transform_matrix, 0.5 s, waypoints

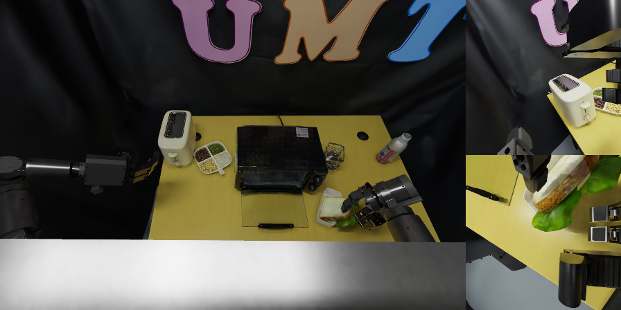R 326 -464 102, -10 62 -78, 30 76 57, 78, tips -59 -49 146, -83 -139 146, -58 -158 143, -6 -90 64. L 462 381 305, 84 33 -44, 33 -94 -7, 128, tips -62 48 146, -95 191 126, -74 219 119, -11 105 32. Base. Camera 61 0 957, 53 1 -85, 1 -100 0
right matrix: -0.948 0.304 -0.096 0.326 0.182 0.763 0.620 -0.464 0.261 0.570 -0.779 0.102; gripper: 0.078; thumb: -0.059 -0.049 0.146; index: -0.083 -0.139 0.146; middle: -0.058 -0.158 0.143; ring: -0.006 -0.090 0.064
left matrix: 0.438 0.332 0.835 0.462 0.088 -0.941 0.328 0.381 0.895 -0.070 -0.441 0.305; gripper: 0.128; thumb: -0.062 0.048 0.146; index: -0.095 0.191 0.126; middle: -0.074 0.219 0.119; ring: -0.011 0.105 0.032
base: 0.000 0.000 0.000

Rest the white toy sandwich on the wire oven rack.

right matrix: -0.948 0.305 -0.094 0.324 0.184 0.763 0.619 -0.448 0.261 0.570 -0.779 0.082
left matrix: 0.438 0.331 0.836 0.462 0.087 -0.941 0.327 0.381 0.895 -0.070 -0.441 0.305; thumb: -0.061 0.048 0.146; index: -0.095 0.192 0.126
